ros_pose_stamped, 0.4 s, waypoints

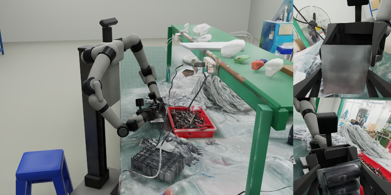R 331 -131 156, 10 99 11, 94 -13 31, 58. L 344 -121 129, 14 -99 8, -92 -16 -36, 62. Camera 900 -1702 840, -34 88 -34, 93 36 0
right_pose: {position: {x: 0.3306, y: -0.1314, z: 0.1564}, orientation: {x: -0.418, y: -0.519, z: -0.625, w: 0.408}}
right_gripper: {position: 0.0576}
left_pose: {position: {x: 0.3436, y: -0.1205, z: 0.1289}, orientation: {x: 0.421, y: -0.529, z: 0.636, w: 0.371}}
left_gripper: {position: 0.0622}

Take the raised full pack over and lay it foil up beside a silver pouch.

right_pose: {position: {x: 0.3312, y: -0.1317, z: 0.1568}, orientation: {x: -0.418, y: -0.518, z: -0.626, w: 0.407}}
right_gripper: {position: 0.0533}
left_pose: {position: {x: 0.3430, y: -0.1210, z: 0.1288}, orientation: {x: 0.421, y: -0.530, z: 0.636, w: 0.371}}
left_gripper: {position: 0.0534}
